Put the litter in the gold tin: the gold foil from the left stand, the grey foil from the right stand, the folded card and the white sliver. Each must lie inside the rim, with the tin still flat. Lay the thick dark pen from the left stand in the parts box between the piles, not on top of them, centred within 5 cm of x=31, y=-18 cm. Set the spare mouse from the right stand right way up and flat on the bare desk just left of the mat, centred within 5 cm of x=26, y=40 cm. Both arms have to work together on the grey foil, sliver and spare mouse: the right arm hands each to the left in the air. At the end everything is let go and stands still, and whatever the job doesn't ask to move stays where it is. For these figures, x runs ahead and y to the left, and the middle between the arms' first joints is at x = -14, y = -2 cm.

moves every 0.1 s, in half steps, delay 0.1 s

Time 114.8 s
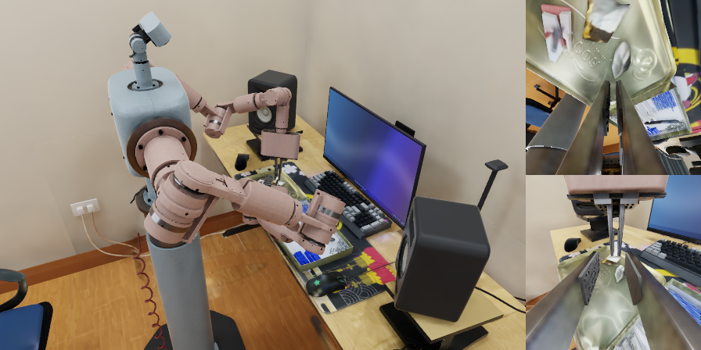C535 R509711547521526594598501478030e529661418 L514719564494596474597500476006e457664604

hold
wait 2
L489522506509506499500e493514497
L464568514526518493500e473542491
L443594507537528489500e456566487
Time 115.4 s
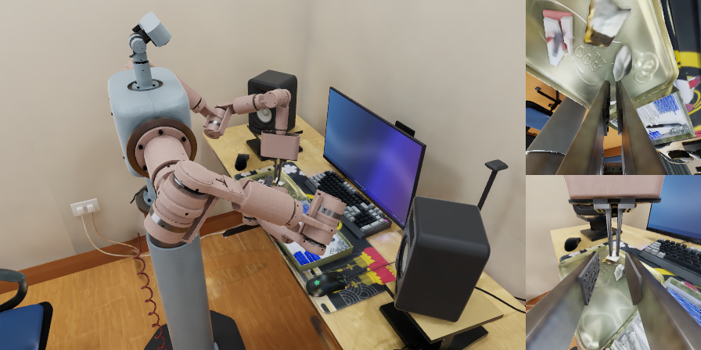C535 R509711546521527594597501478030e530661417 L513723565495598480596500473006e455666604

L447576498527526492500e460556488
L474536496510514496500e479528494
L494510500
hold
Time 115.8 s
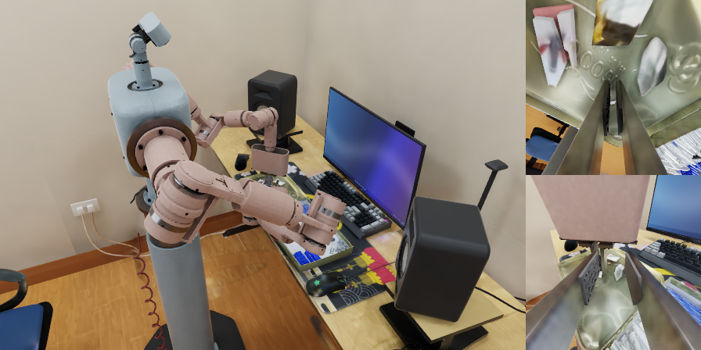C535 R509711546521527594597501478030e530661417 L505734565498600495592500460006e449675602

hold
hold
L500502500500500500525
L500504500500500500525
L500504500500500500509
